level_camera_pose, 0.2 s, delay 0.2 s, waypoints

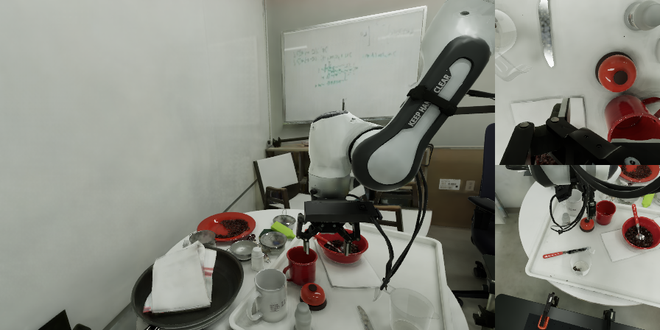R 172 372 522, 1 100 4, -98 0 17, 83. Camera 534, -2 25 97, 100 7 0
R543593380501600504402500517083

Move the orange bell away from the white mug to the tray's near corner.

R537603384501600502404500529083
